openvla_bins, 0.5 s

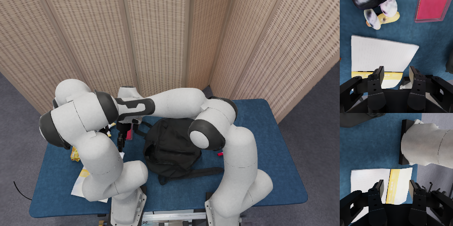R -257 180 1048, -17 93 32, 0 33 -95, 45. L -391 139 1127, 24 87 44, 97 -21 -10, 45. Camera 1160, 1 -55 -84

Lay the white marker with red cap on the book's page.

172 114 133 142 124 122 134 139 117 123 141 146 146 135
